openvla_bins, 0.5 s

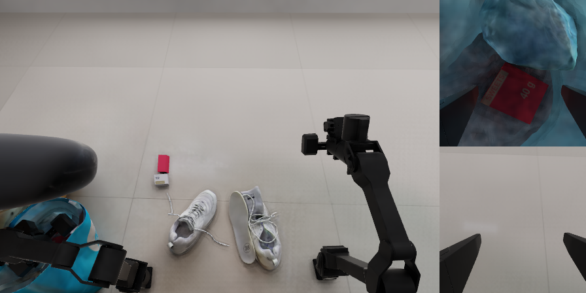R 339 -30 806, -2 -30 95, 100 -5 1, 86. L -520 301 785, -12 23 96, 66 -70 25, 85. Camera 954, -2 -54 -84

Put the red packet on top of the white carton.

128 128 128 128 128 128 255 129 132 134 118 134 140 254
